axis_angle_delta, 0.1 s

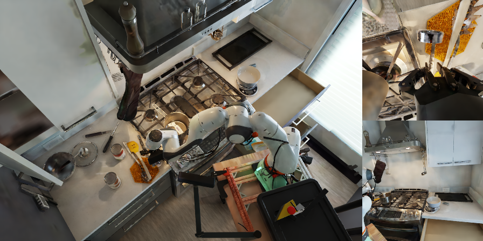R 295 702 65, 17 18 -97, -24 96 14, 34. Camera -319 645 1517, 48 -12 -87, -25 -97 0

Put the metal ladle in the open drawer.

position: 0.7 1.2 -2.5; rotation: 0.96 0.22 0.19 2.3; gripper: 3.4
